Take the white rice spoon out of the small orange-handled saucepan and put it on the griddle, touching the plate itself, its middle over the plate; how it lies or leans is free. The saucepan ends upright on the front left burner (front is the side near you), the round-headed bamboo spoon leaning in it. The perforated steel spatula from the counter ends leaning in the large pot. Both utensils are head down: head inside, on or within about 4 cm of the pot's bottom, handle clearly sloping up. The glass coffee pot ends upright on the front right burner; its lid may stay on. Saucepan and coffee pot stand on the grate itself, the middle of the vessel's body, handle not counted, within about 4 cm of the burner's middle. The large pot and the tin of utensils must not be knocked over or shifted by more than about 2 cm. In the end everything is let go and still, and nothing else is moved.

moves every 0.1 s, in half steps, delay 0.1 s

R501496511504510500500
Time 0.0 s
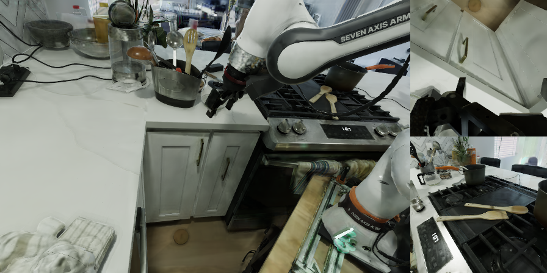C539 R523585386483598513430497429085e638484332

R502492521510520497500
R503486537517534498500
R501482547523544497500
R499478552526548498500
R497476553527552500500
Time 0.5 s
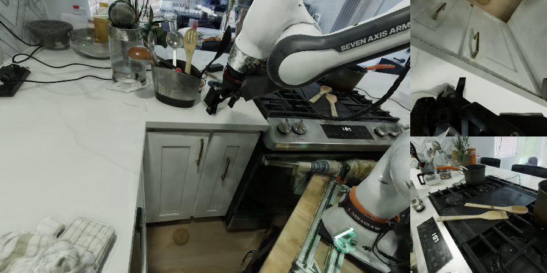C539 R524584391487596523420503440085e637484331

R498476555526552503491
R499476556526552503491
R500476558527552504487
R500474558530552505494
R499474556530552507492
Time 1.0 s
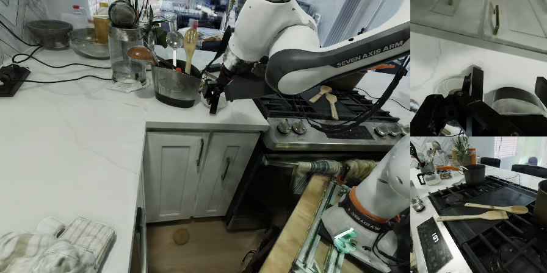C539 R524581400494590543406509468071e634484331

R498474555531550509500
R497476553530548512500
R498478550528544511500
R496482542522536509500
R496490536517526507500
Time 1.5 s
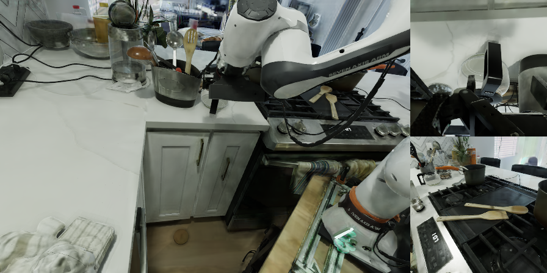C539 R525577409503580559400506497065e630485333

R496494531513520504500
R498498528511516504500
R500500527509514504500
R499500525508512503500
R499500525508512503500
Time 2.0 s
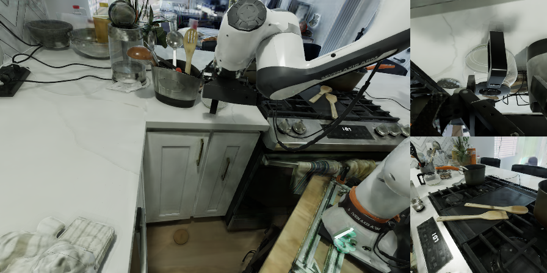C539 R525578414506576564400501508065e628485336

R498498519507508501500
R496496513506506499500
R496494509504506500500
R497492508504506500500
R497492508
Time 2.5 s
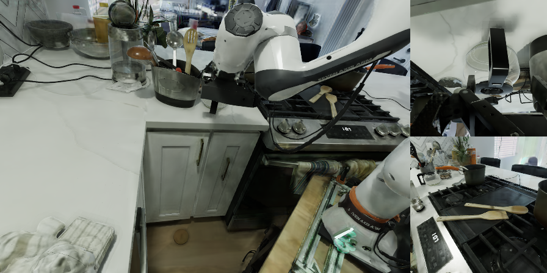C539 R524579415507575565400500510065e627485337

R499492507
R498494505
R497496504
hold
hold
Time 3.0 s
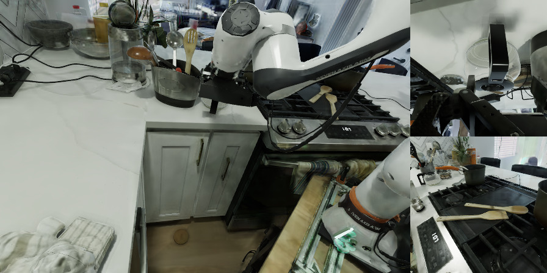C539 R524578416508574567401500512065e626485338

hold
hold
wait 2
R501520515
R502538530500498500500
R502556544
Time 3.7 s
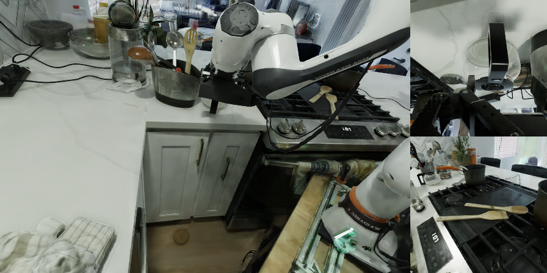C539 R524579418509573567401501512065e625486339

R501568551
R496566547496496502500
R494560541496496504500
R492548533496496504500
R489538528496496506500
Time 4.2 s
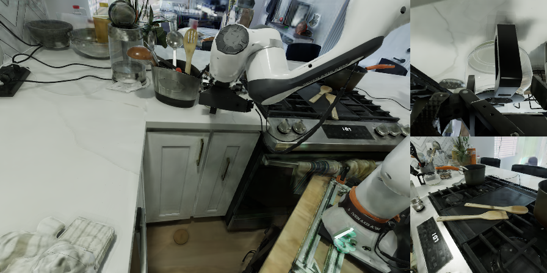C539 R526588426511573567401503513065e622487346

R488524517496496506460
R489514510498496505460
R488508504497496504460
R489504501497496504460
R491504500497496504460
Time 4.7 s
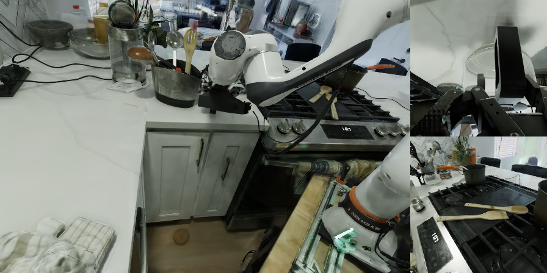C539 R526592429511573567401502513036e620488349

R493504499497496504464
R495506498497496504472
R497506499497496504472
R498506496498496501472
R502504495
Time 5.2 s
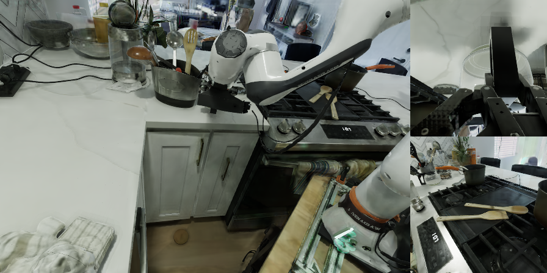C539 R525592429508574567401500512028e620488349

R504504494
R504504494
R504504494
R507494492
R511486490
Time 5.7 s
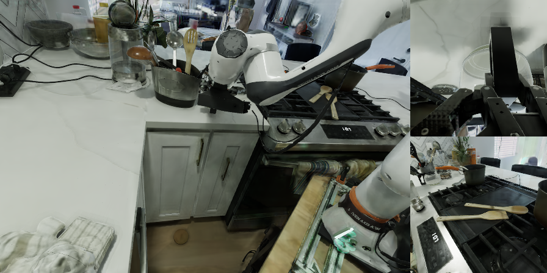C539 R524592429508574567401500511028e620488349

R524462486
R535440480
R561430474500510500490
R580424473504518500490
R597428471506522499490
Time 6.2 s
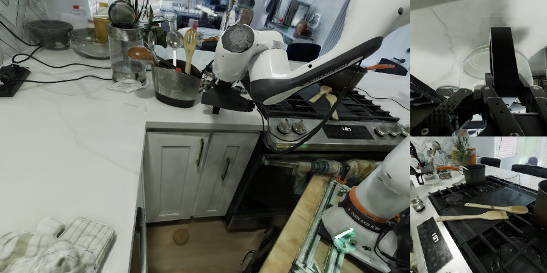C539 R529588425508576564401500513028e624487343

R608434470507526496490
R617440470506528495490
R618442472506530495490
R620446476506530495490
R620448476506530495490
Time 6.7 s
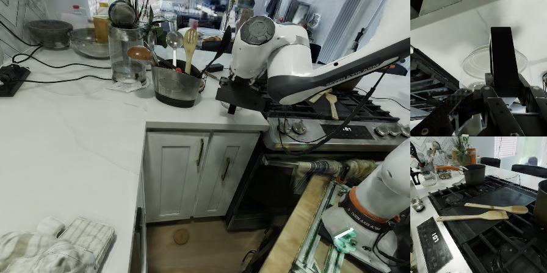C539 R544584421516576562403500526028e632485332

R589454482506522495490
R584456485506520495490
R578458486506520495490
R577460488504520496490
R560462490504516496490
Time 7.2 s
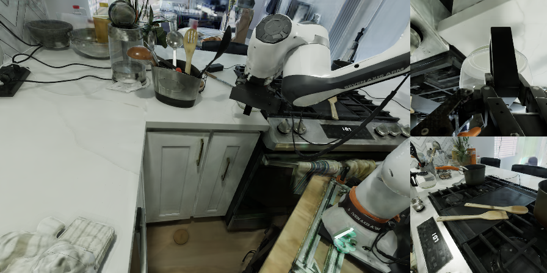C539 R558581419524576561407500537028e638485323

R554464491504516496490
R547466492504514496490
R546466493504514496490
R542466495504512496490
R539466494503512496490
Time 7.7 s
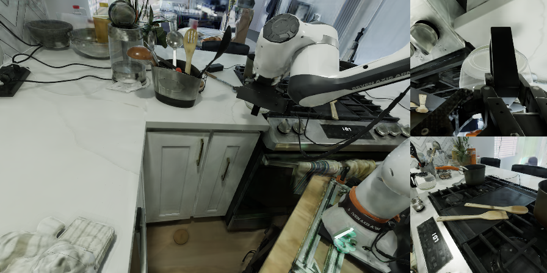C539 R565581418528575560409501542028e641485320

R539468494503512496490
R538468495503512496490
R538468495504512496490
R530468494504510496490
R526468494504508496490
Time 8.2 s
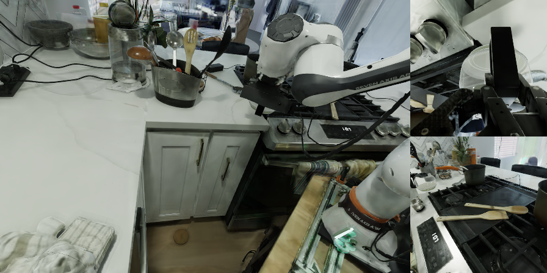C539 R569580419530575558411500545028e643486318

R520468495504508496490
R517468494503508496490
R517468494503508496490
R515468495503506496490
R512470496503506496490
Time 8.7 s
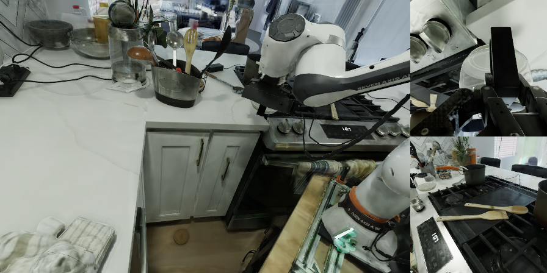C539 R570580418531575558411500547028e644486317

R507478496
R501488497
R497496499
R496502502
R496504502
